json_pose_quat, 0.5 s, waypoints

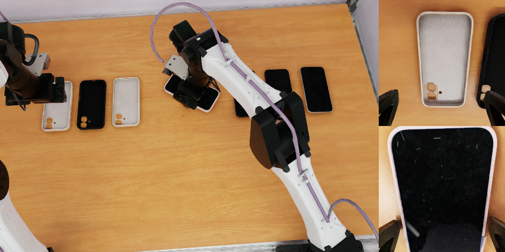R 458 -44 17, 7 8 -99, 82 -57 1, 91. L 437 350 78, 12 1 -99, -1 -100 -2, 90. Camera 58 -6 816, 35 -2 -94, -7 -100 -1
{"right": {"position": [0.458, -0.044, 0.017], "rotation": [0.018, -0.884, -0.464, -0.047], "gripper": 0.091}, "left": {"position": [0.437, 0.350, 0.078], "rotation": [0.007, -0.998, 0.008, -0.059], "gripper": 0.090}}

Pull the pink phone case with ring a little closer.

{"right": {"position": [0.455, -0.045, 0.014], "rotation": [0.021, -0.881, -0.470, -0.041], "gripper": 0.092}, "left": {"rotation": [0.007, -0.998, 0.007, -0.058]}}
